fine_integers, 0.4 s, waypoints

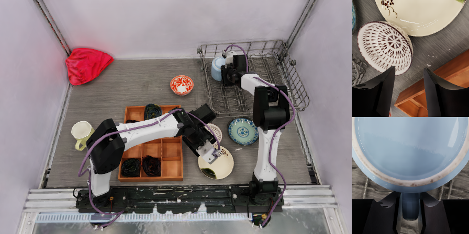R 565 -243 39, 70 20 -69, 27 -96 -1, 16. L 211 -85 98, -2 -40 -92, -58 75 -31, 40. Camera -170 -5 965, 49 1 -87, -1 -100 -2
56454,-24278,3880,-27595,-3758,-11809,1643,21070,-8489,9833,8895,-28057,5679,4020

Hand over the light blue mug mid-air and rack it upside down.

56522,-24201,4133,-27533,-3732,-11917,3970,21136,-8616,9071,8967,-28058,5678,4048
